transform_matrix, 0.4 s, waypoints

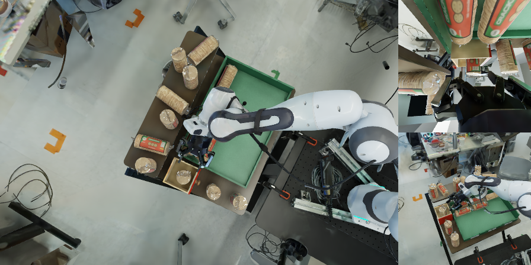R 691 256 136, -8 83 -55, -100 -9 1, 77. Camera 655 237 1225, 6 -11 -99, -85 -52 0
matrix: 0.043 -0.996 -0.077 0.691 -0.549 -0.088 0.831 0.256 -0.835 0.007 -0.550 0.136; gripper: 0.077

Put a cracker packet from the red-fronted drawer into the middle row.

matrix: 0.042 -0.996 -0.075 0.685 -0.553 -0.086 0.829 0.308 -0.832 0.007 -0.554 0.101; gripper: 0.078
